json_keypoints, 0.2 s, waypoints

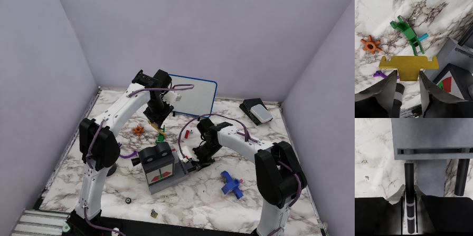R 274 -70 50, -28 48 -83, 87 49 -1, 15. L 411 122 162, 22 -17 -96, -60 -80 0, 37. Camera -77 5 810, 63 4 -78, 9 -100 3
{"right": {"points": [307.5, -127.7, 149.4, 258.7, -78.6, 49.9, 289.0, -61.5, 49.6]}, "left": {"points": [385.3, 141.5, 277.7, 394.2, 98.9, 162.4, 428.1, 144.4, 162.1]}}

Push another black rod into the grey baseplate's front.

{"right": {"points": [299.8, -116.0, 151.5, 256.9, -62.1, 52.7, 274.4, -52.3, 52.5]}, "left": {"points": [386.5, 142.3, 278.2, 399.3, 106.2, 162.7, 423.5, 138.5, 162.3]}}
